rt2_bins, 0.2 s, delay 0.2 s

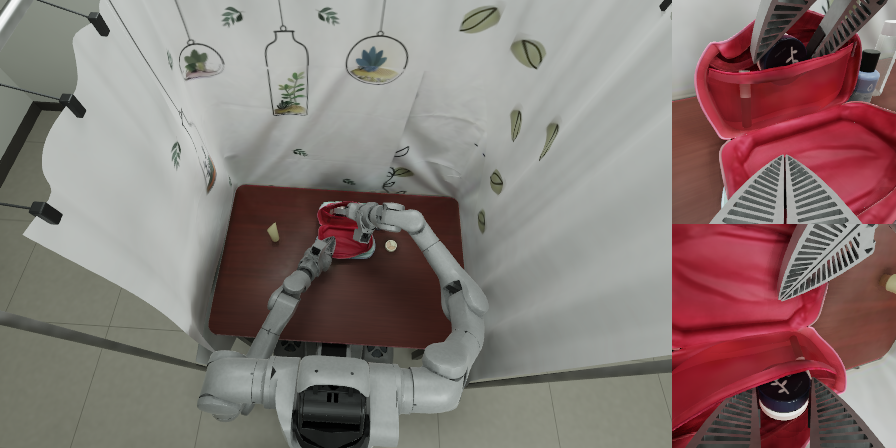R 626 -10 107, 44 43 -79, -9 90 43, 56. L 546 27 19, 78 -35 -52, -42 -91 -1, 0. Camera -27 6 1365, 43 1 -90, 5 -100 2

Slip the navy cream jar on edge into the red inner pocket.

0 128 128 122 128 140 136 149 128 128 128 128 128 128 255
